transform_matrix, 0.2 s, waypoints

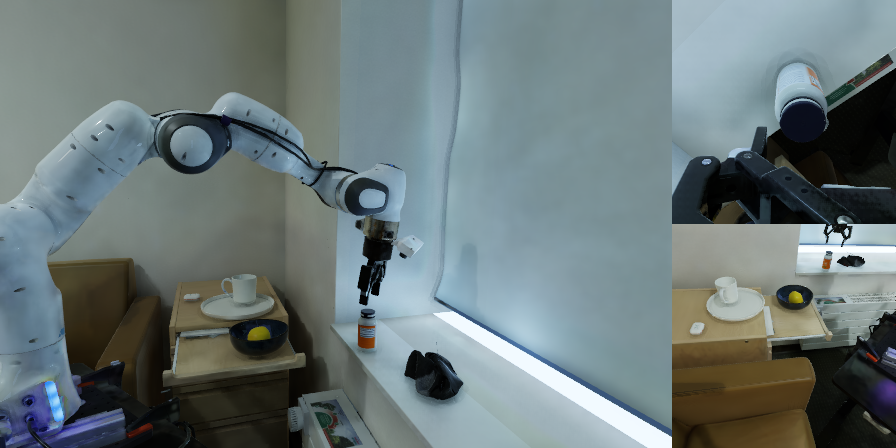R 643 -302 210, -6 14 -99, -97 -24 2, 85. Camera -217 -859 547, 78 61 -13, 61 -79 -1
matrix: 0.239 -0.969 -0.058 0.643 -0.959 -0.245 0.140 -0.302 -0.150 0.022 -0.988 0.210; gripper: 0.085

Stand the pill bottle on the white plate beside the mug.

matrix: 0.253 -0.967 -0.036 0.657 -0.957 -0.255 0.137 -0.305 -0.142 0.000 -0.990 0.192; gripper: 0.084
